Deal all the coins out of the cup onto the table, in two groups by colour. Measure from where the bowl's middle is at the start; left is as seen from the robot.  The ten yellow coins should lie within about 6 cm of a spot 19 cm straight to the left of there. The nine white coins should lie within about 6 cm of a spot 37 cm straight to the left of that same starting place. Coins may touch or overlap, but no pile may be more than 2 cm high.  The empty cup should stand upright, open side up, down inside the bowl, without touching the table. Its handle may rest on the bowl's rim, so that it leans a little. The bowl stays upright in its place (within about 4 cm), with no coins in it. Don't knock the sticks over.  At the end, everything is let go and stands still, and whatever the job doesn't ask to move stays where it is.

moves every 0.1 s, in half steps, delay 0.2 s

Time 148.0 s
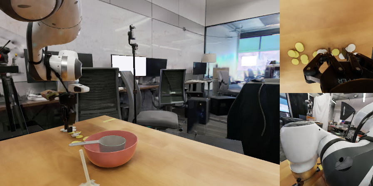C507 R417566433494600495437500578040e443452328

R515468485502454506500
R517476481502448504500
R516482479502444502500
R518484479504442500500
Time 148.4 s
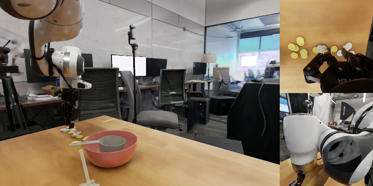C507 R418562434491600496428496569040e444451327

R518486479504442496500
R520488478503442492500
R520490476503440492500
R520490476503440492500
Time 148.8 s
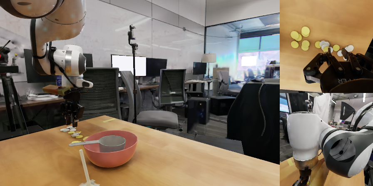C507 R421561433493600496412496548040e445451326

R522490476504440494500
R522490476504440496500
R522490476504440498500
R522492478504442500500
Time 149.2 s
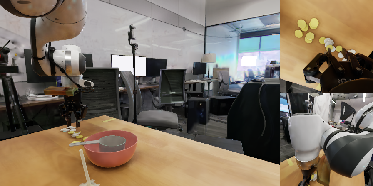C507 R424562432498600497403499523040e446451325

R515492481502456500500
R511494483502458500500
R509498485504454500500
R507496487504460502500
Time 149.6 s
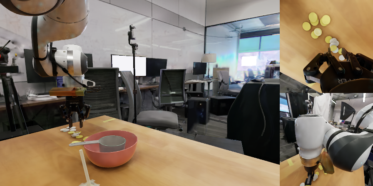C507 R427562430500600497400499499040e448451323

R507500487504458502500
R507502489504454502500
R503502492504462502500
R499498492504474502500
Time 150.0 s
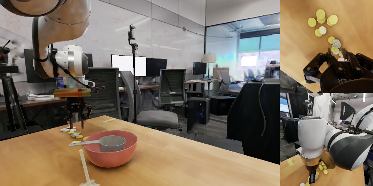C507 R429563429500600498402500481040e449452322

R496494494504484502500
R496490496504488502500
R496488496504490502500
R498488496504492502500
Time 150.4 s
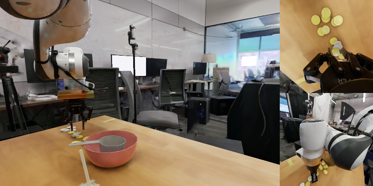C507 R429564429501600498404500471040e450453321

R500490494504494502500
R500494496
hold
hold
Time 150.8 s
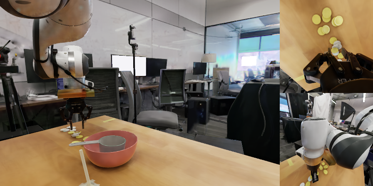C507 R429563428500600499405500467040e451453320

R496502504
R498502504
R498502504
hold
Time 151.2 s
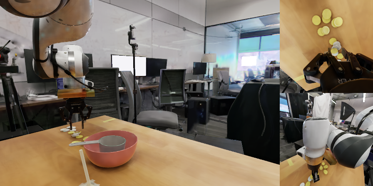C507 R429563428500600500406500467040e452453319

hold
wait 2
R501500508500514500500
R501500516498528500500
R501502516498526498500
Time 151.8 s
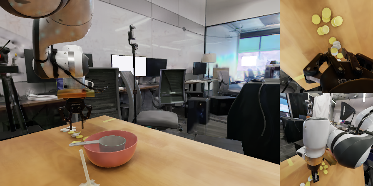C507 R429563428499600500406500467040e452453319

R499502520498530498500
R499506520498532500500
R499506518498532500500
R499510518498536500500
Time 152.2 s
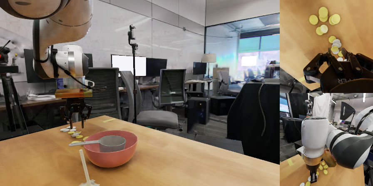C507 R428562430500600501403500478040e451453320

R499514518498538500500
R499514516498534502500
R499510512496524502500
R501506510496516502500
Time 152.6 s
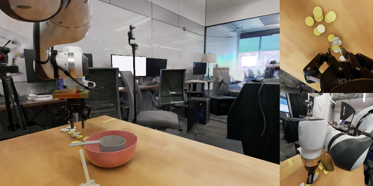C507 R428563432501600501400501493040e450454322

R500504506496510502500
R500502504496508502500
R498502502496506502500
R498502500496506502500
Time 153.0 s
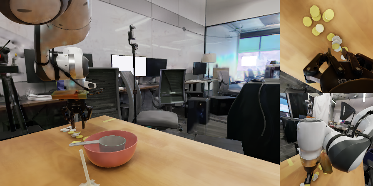C507 R429564433501600501400501498040e449454323

R498502500496506500500
hold
hold
R502498498
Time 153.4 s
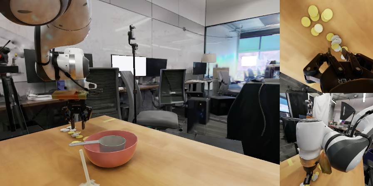C507 R428565434499600500400499501040e449455324

R504496496
R504496494
R504498494
R504498494
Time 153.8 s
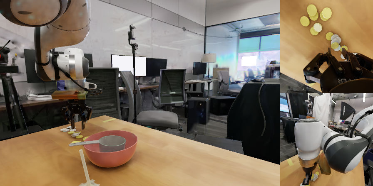C507 R428565434499600500400499502040e448455324

R504496496
R502496496
R502496498
R502496498
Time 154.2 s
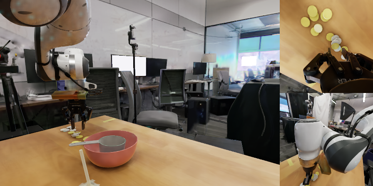C507 R428565434500600499400500502040e448455324

hold
hold
hold
hold
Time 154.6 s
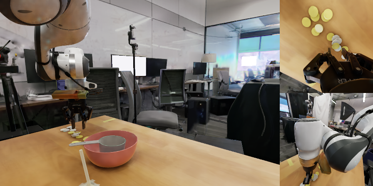C507 R429564434500600499400500502040e448454324

hold
R498510500
R496518502
R498524502
R496528502
R496526506
R497524508
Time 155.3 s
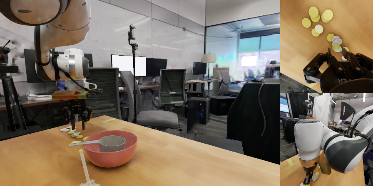C507 R429566433501600498400501502040e448454324

R495522512
R495522514
R495522516504500504500
R495522518506500504500
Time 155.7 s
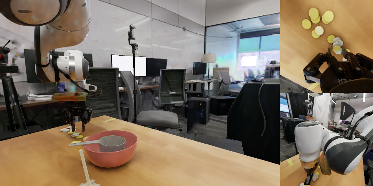C507 R429567432501600497400501502040e447455325

R495524518506500504500
R493524519506500504500
R493524521506500504500
R494522523506500504500
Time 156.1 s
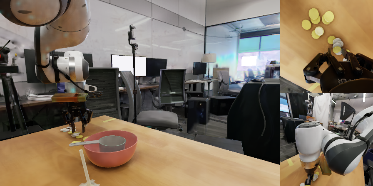C507 R429568431501600497400501502040e447455325

R494520523506500504477
R496518524506500504477
R495482520508500503480
R495448516508500503489
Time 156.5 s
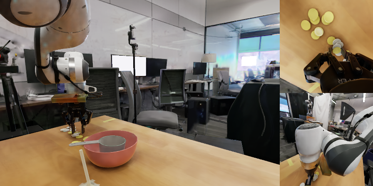C507 R429569431501600496400501501032e447455325

R495450512506500504489
R496458506504500502489
R498476496
R497488490
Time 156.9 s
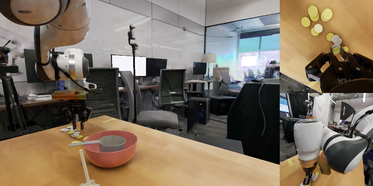C507 R428564434500600500400500502027e448454325

R495494488
R497494488
R497492490
R499492492
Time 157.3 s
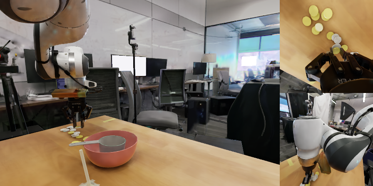C507 R428563434500600500400500502027e448453324

R500494494
R500496498
hold
hold
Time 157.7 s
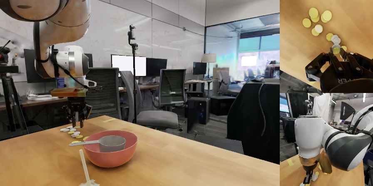C507 R428562433500600500400500502027e448453323

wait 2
R525494484500506500490
R548486466500514500490
R561480455500518500490
R572484445500522500490
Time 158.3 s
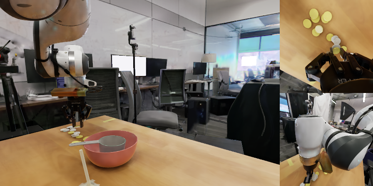C507 R429562432500600499400500503027e449452322

R572492441502524500490
R568500443502522500490
R564512445504522502490
R563522451506524502490
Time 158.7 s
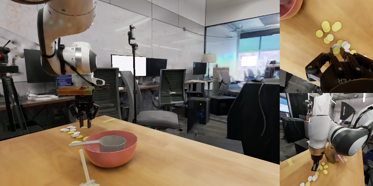C507 R441560424500600498401501513027e453449315

R557528458506524502490
R538530475506516500490
R520530493508508499490
R503524508508504497490
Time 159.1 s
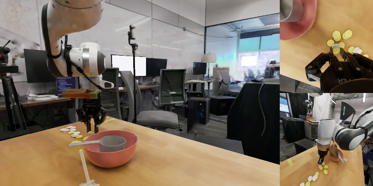C507 R451563415499600497403500525027e457448308

R497520516508502497490
R497514520508500497514
R500510522508500495512
R502488522508500495512
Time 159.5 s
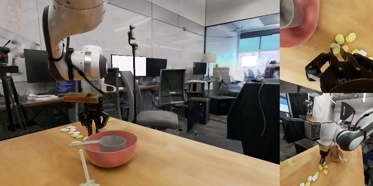C507 R452565413498600497404499527027e458448307

R502466522508500495500
R479460536505504492500
R453460548503510488500
R439470549499512486500
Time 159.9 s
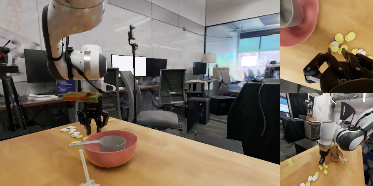C507 R451564414499600497404499528039e457447308

R428486551497514484500
R430496553497514484500
R444502552497514484500
R469506544499510486500
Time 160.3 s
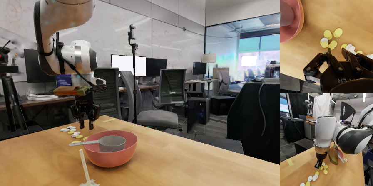C507 R441559420503600497406504533039e453445313

R483516539499510486500
R493522535499510488500
R496526530499508488500
R496526530499506490500
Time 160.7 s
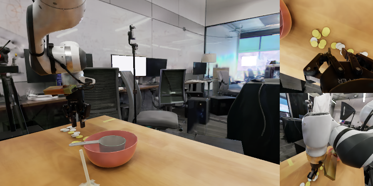C507 R432560424508600494408509538039e447444320

R496524530501506490500
R496524530501504492500
R496526528501504492500
R496528528501504492500
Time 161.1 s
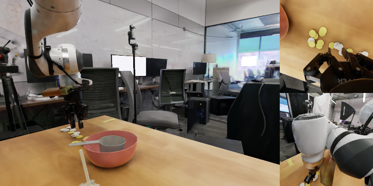C507 R430561426510599493409512541039e444445323

R496530528502504494500
R498528526502502494500
R502526524
R504524522
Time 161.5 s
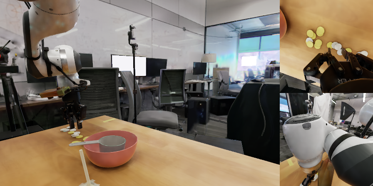C507 R428562427513599492411515542039e443445325

R505522520
R505522520
R503520518
R501516512
